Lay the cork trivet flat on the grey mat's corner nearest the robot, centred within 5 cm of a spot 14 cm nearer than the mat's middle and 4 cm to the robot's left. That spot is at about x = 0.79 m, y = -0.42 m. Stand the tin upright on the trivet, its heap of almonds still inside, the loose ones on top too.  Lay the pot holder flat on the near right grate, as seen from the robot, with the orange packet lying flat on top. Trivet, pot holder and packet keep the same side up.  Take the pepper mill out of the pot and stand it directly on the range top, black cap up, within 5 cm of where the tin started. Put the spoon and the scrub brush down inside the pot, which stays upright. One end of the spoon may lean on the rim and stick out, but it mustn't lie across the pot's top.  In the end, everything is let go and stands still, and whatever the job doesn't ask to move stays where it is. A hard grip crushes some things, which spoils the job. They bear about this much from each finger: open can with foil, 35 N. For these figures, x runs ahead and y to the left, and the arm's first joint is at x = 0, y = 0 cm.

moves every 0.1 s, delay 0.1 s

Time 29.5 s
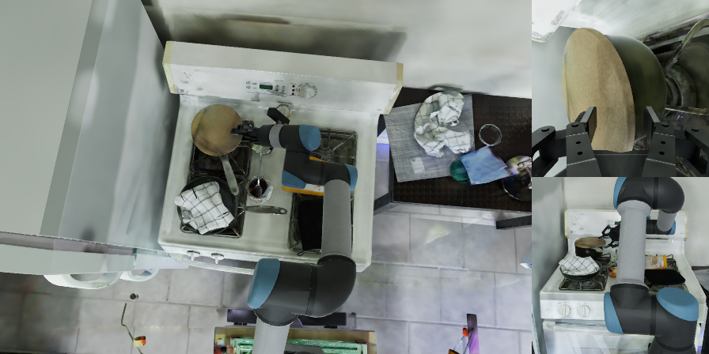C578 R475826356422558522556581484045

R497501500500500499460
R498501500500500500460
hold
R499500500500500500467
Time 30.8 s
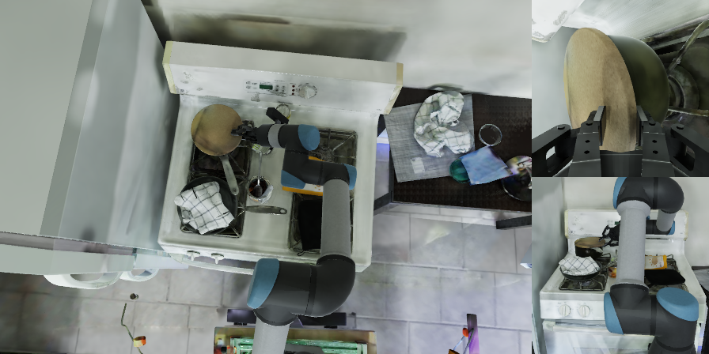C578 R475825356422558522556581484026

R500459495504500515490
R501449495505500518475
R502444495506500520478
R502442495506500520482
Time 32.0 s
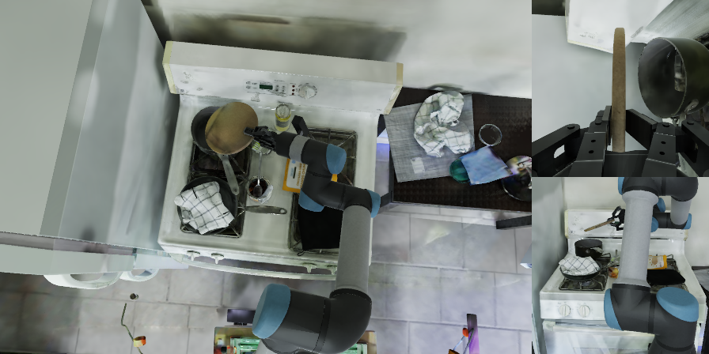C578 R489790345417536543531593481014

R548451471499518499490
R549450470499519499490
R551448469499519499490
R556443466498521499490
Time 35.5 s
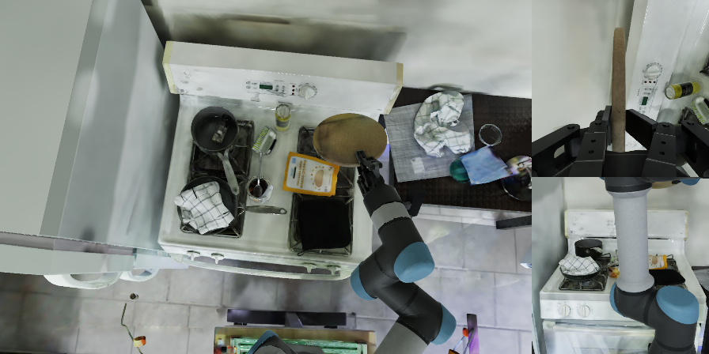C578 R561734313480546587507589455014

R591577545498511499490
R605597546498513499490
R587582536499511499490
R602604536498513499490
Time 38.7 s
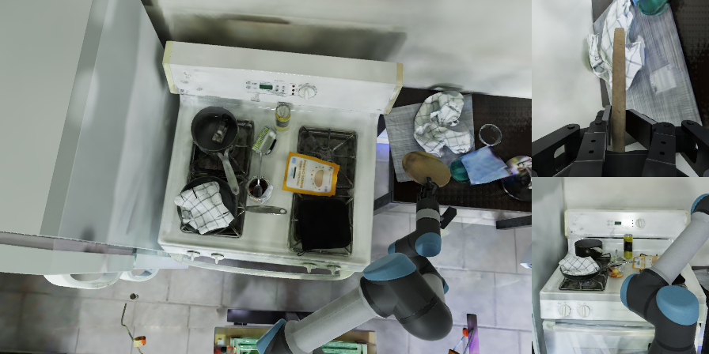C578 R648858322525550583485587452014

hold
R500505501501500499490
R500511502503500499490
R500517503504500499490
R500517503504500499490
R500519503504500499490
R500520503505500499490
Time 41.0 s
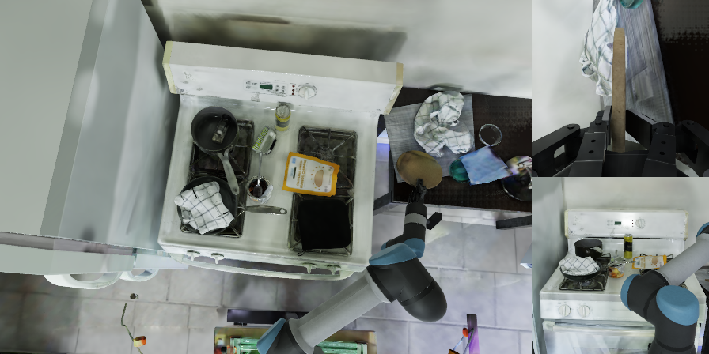C578 R649880325527535590490594467014

R500506500501500500533
R500503500500500500533
R500502500500500500533
R500501500500500500533
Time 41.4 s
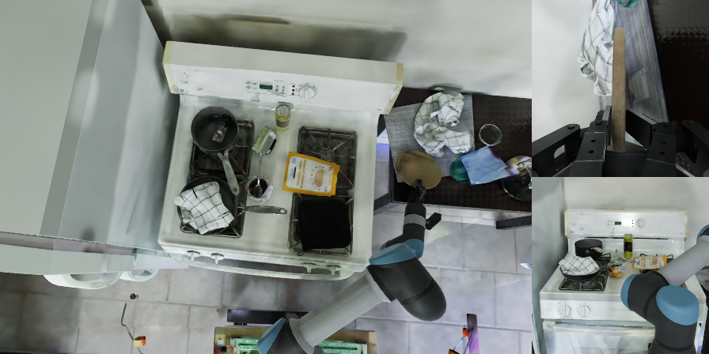C578 R649881325527534590490594467022

R499501500500500500526
R499501500500500500511
hold
hold
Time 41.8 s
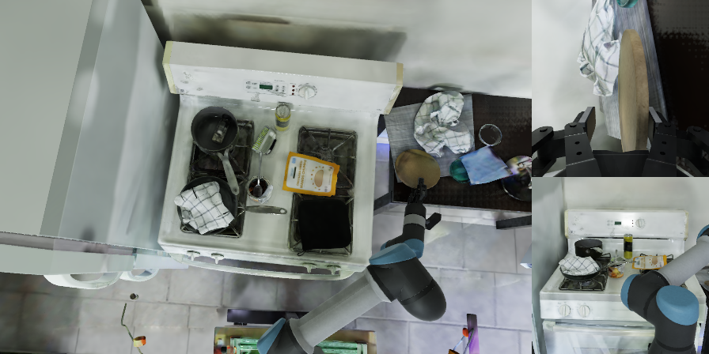C578 R649881325527534590490594467047

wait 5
R500506500494500502500
R499513499489500503500
R499516499486500504500
R499518498482500505500
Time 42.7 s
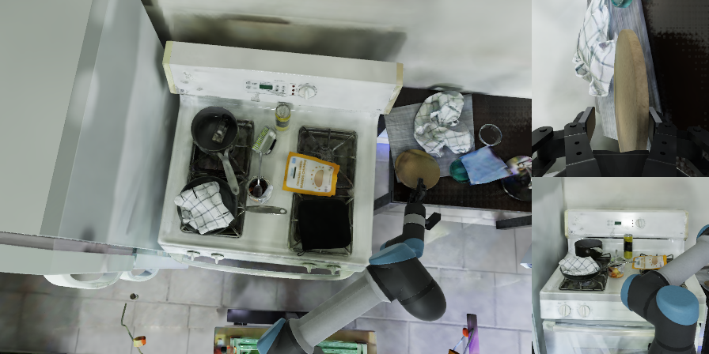C578 R649884325527539588488592462047

R499519496481500506500
R499516496483500505500
R497511491488499504500
R495506486492499502500
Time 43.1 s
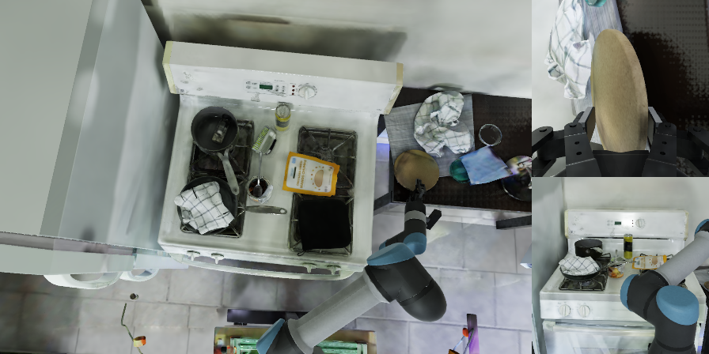C578 R648889324525553581484585449047

R494501482496499501500
R494499479
R496497480
R496475481493500501500
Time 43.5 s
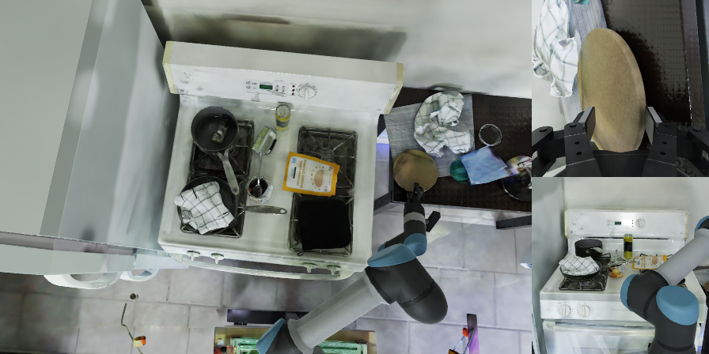C578 R647890320524556579483583446047

R497453482487500503500
R480439487482497502500
R463432492479493500500
R446431496478489497500
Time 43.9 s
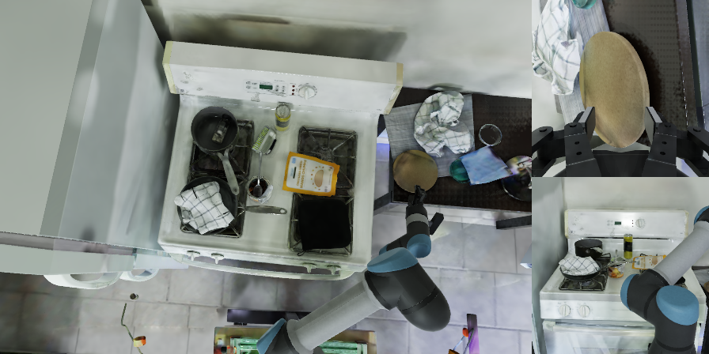C578 R644880316522565573482576438047

R452447499483490497500
R446448500482489496500
R443447501482488495500
R436443502480487495500
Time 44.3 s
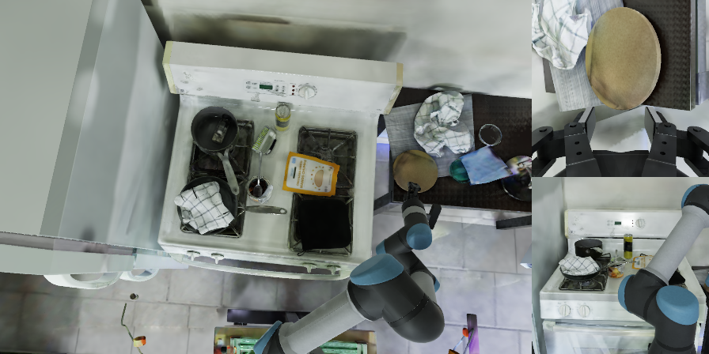C578 R632867316518575563490565425047

R430438502479486494500
R445451501483489496500
R443450501483488495500
R441448501482487495500
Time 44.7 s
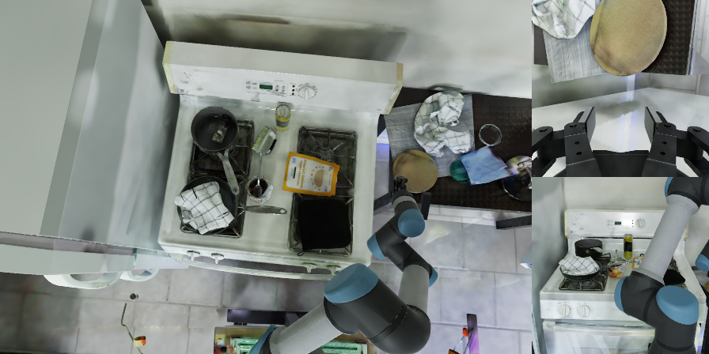C578 R617854317515584552501553415047

R435443502481486495500
R448453502485489496505
R445450502484488496505
R443447502483488495505
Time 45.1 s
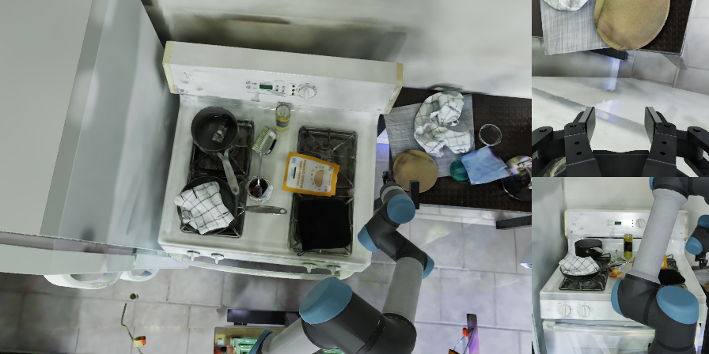C578 R603843317513590541512540409047

R437441502481487495505
R449452502485489496500
R446449502484488495500
R443446502483488495500
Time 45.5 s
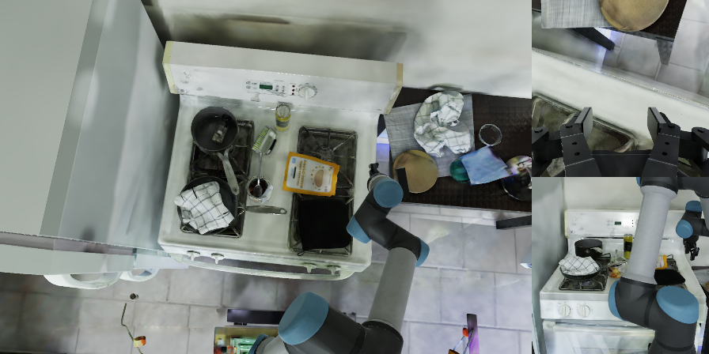C578 R590831317513595529522526406053

R437441502481487495500
R449451502485489496500
R464464501489492497500
R479477500494495498500
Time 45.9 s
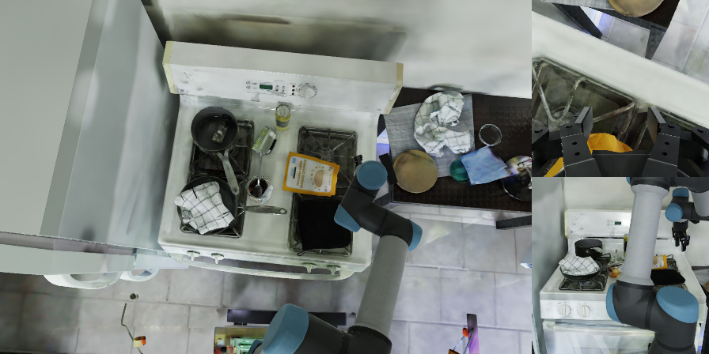C578 R578821318514597518531513406053

R489486500497497499500
R495491500
R497493500
R499495500
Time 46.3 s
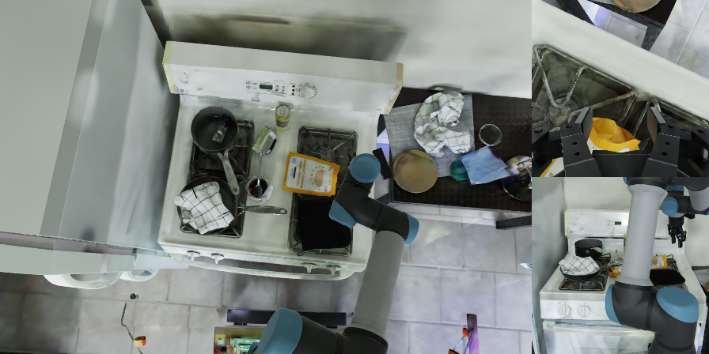C578 R574818318515598514534509406053

R500497500
hold
hold
hold
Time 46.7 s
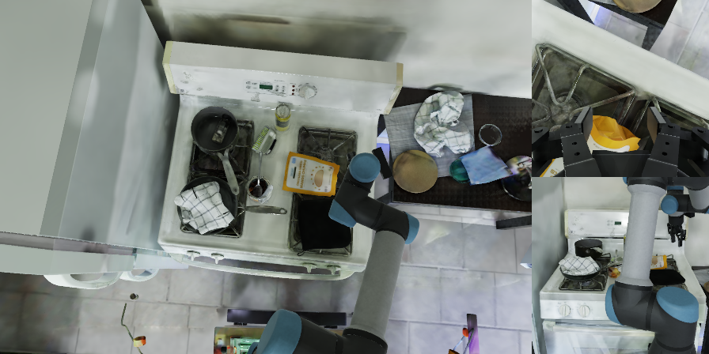C578 R574816318515598514534509406053

R495501507500499499500
R477500524500493498500
R448499548500485495500
R411500574500475492500
R420501564499478493500
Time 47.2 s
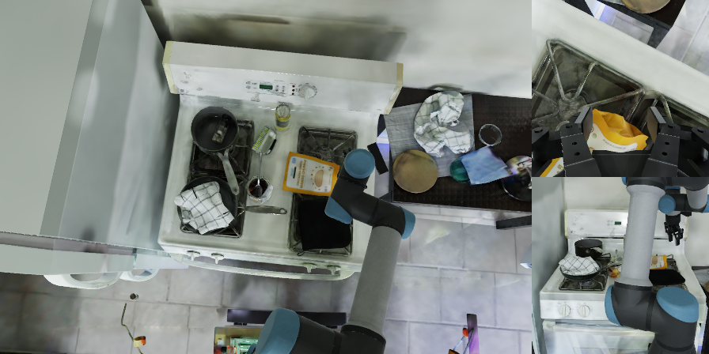C578 R567815325516597516541508409053

R388502577499472491500
R411504557499478494500
R376505567500472492500
R401506550500478494500
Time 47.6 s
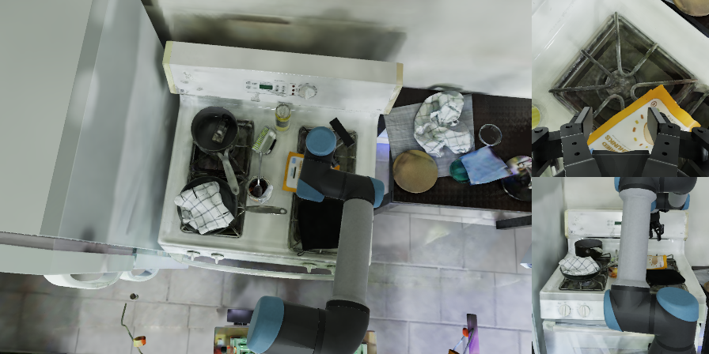C578 R543815342519596520560505420053

R363508556500471491500
R392508541500478493500
R356511542501472491500
R388510529501479493500
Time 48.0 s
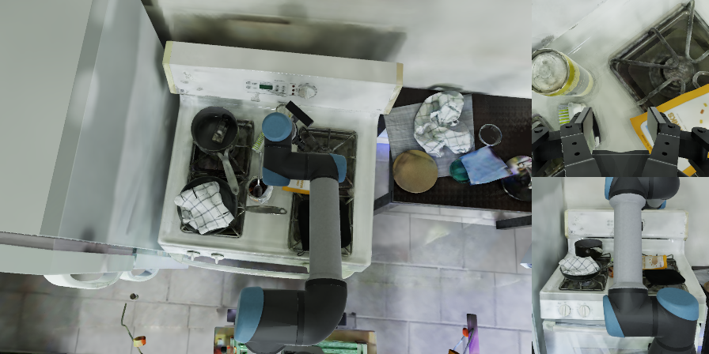C578 R514816354520595525576501435053

R359512527501474492500
R392511517501480494500
R374513513501478493500
R374513506501478494500
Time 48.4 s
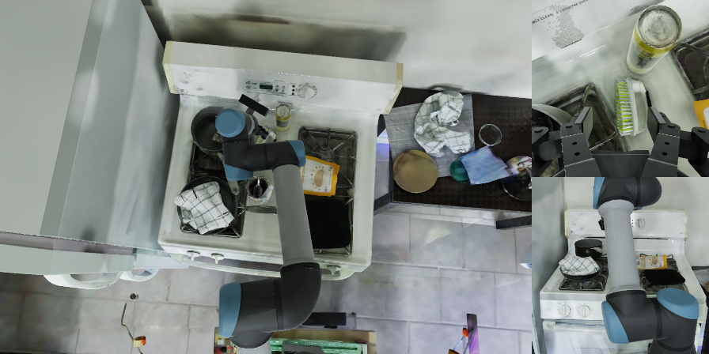C578 R485817361520593530587497450053

R390513503501481494500
R419511500501486496500
R449509499500492497500
R473507499500496498500
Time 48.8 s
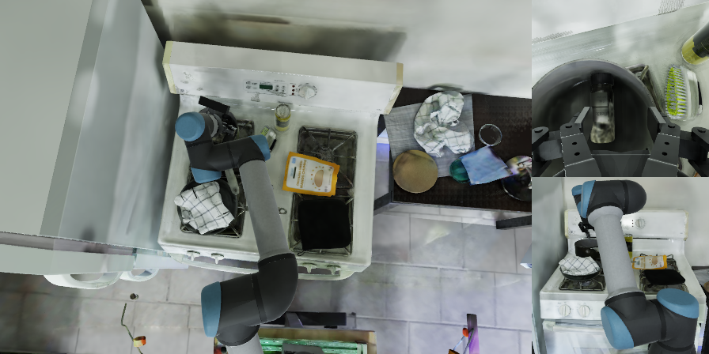C578 R460819361520592534593494464053

R487507499
R494506499
R497506499
R499505499
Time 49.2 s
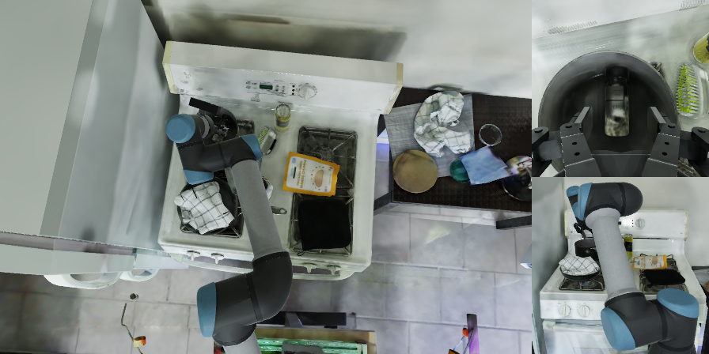C578 R457819361520592535593493465053

R500504500
R501502500
hold
hold
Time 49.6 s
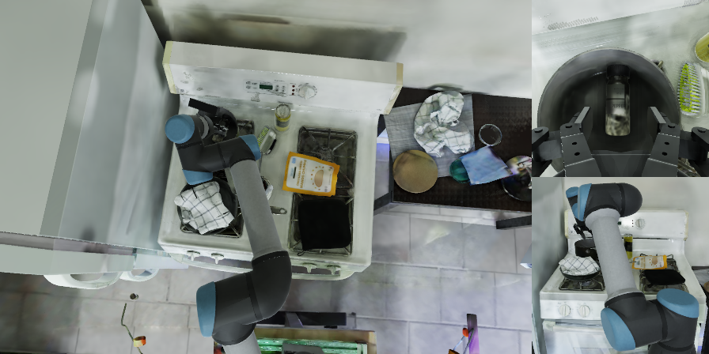C578 R457820361520592534593493465053

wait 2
R501505502
R502511503
R503516505
R503517505
R503519506
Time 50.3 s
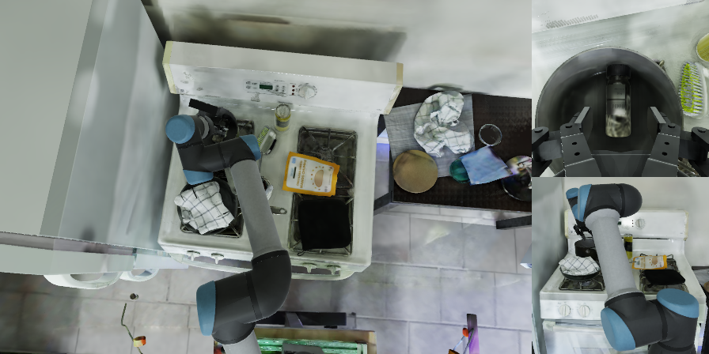C578 R457822362520592534593493465053

R504521506
R504523506
R504521505
R504522506
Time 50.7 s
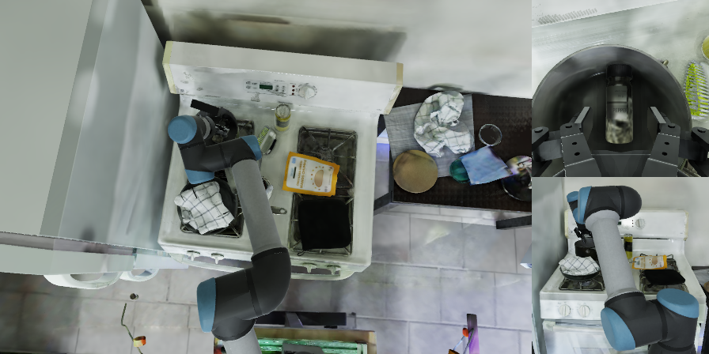C578 R458827363520592534593493465053

R504522506
R504523506
R504521506
R504521506500499500500
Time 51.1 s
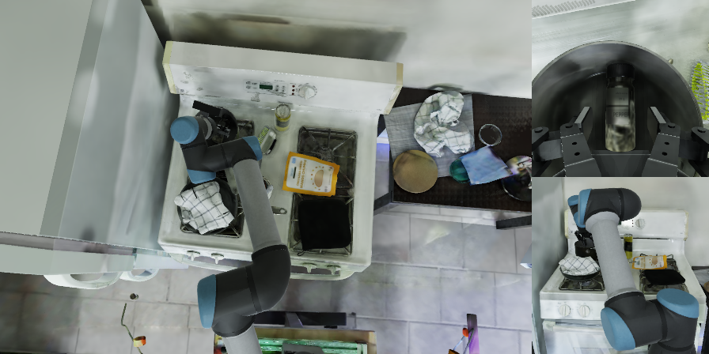C578 R458832364520592534593493465053

R504522506
R505523507
R504521506
R505521506
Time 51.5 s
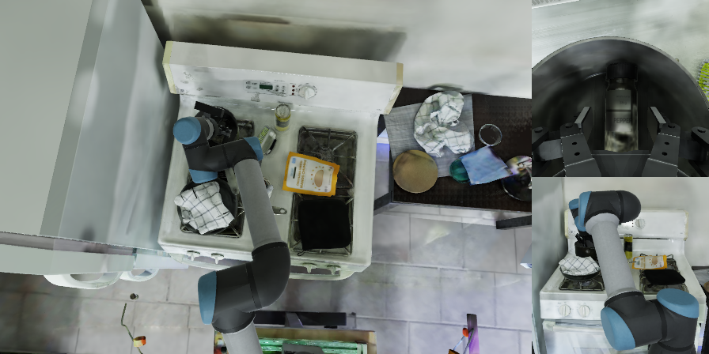C578 R459837366520592535594493466053

R505522507
R505517506
R504515506
R504512505
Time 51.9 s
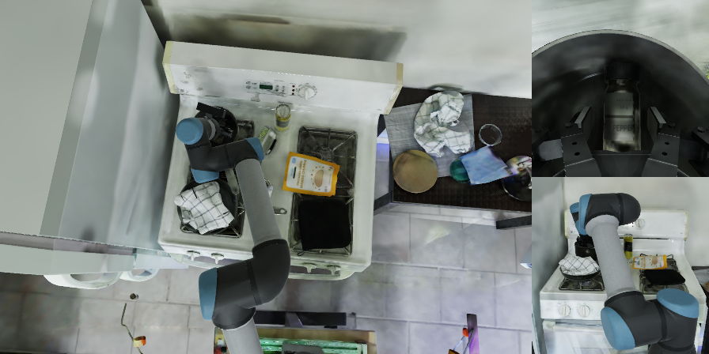C578 R460841367520592534594492466053

R503509505
R503507504
R502505504
R502503503
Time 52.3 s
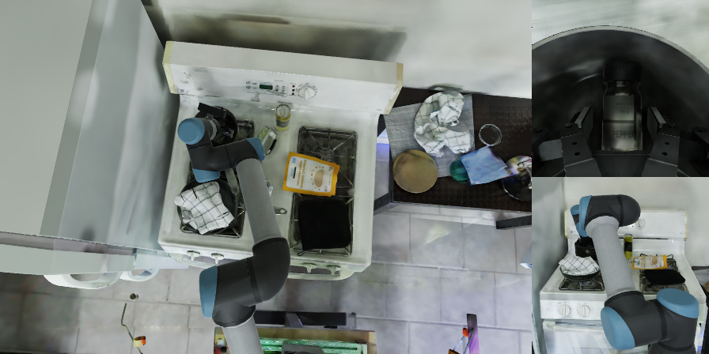C578 R460844367520592534594492466053

R502502502500500501462
R502501502500500501462
R502500502500500500462
R501500502
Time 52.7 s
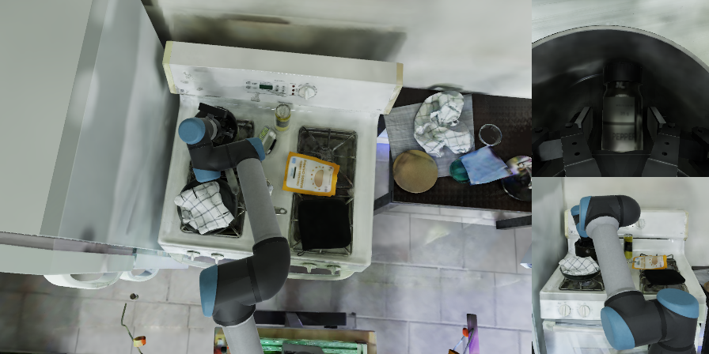C578 R460844368519592534594493466040

R501500501500500500474
R501500500500500500480
R501500500500500500480
R501500500500500500480
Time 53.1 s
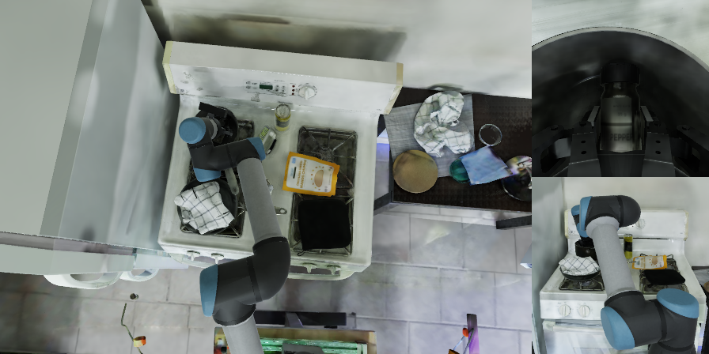C578 R460844368519592534594493466035

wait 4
R496478492
R492456485
R491433485
R491416487
R493430490
R498441488501507500490
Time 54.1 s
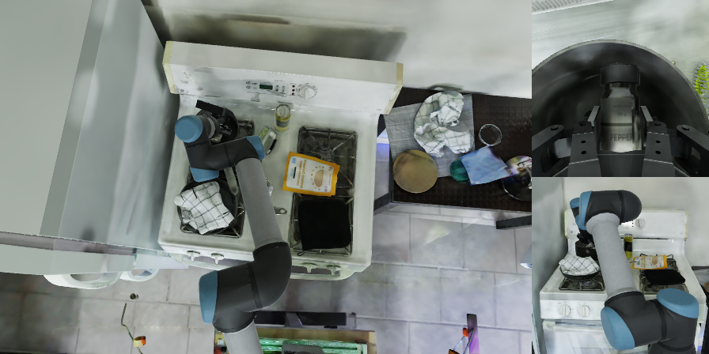C578 R460832365520592534594493466035

R502454483501515501490
R506462479501522501490
R508465475501526501490
R510466473501529501490
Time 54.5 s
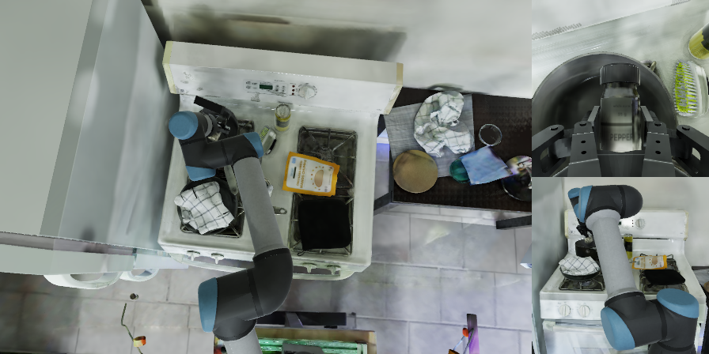C578 R461820361523592531588493454035

R510466473501530501490
R510466472501531501490
R510467472501531501490
R510467472501531501490
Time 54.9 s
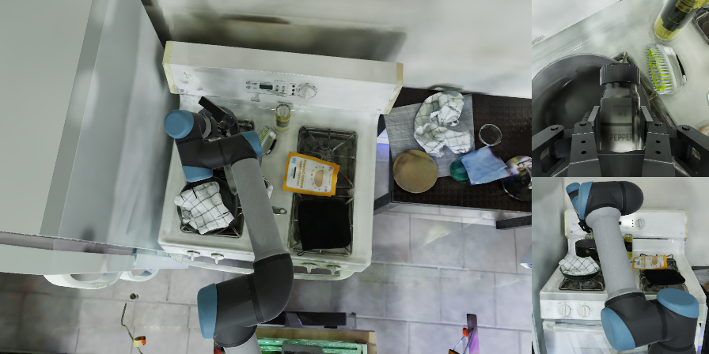C578 R464814355530592524574494433035

R511467472501531501490
R511467471501531501490
R511467471501531501490
R508473478501523501490
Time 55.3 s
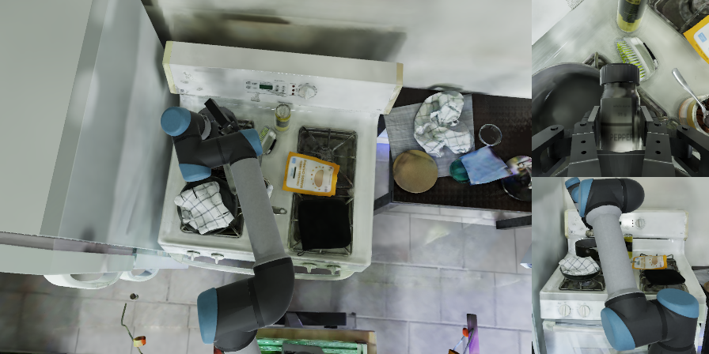C578 R467808348535593516554494416035

R505479485501516500490
R502485491501509500490
R501489496501504500490
R500491498
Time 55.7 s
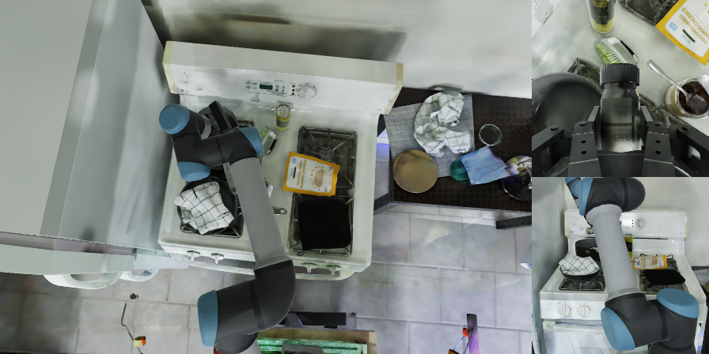C578 R469805345536593511543494410035

R499492499
R499493499
R499495499
R499498500
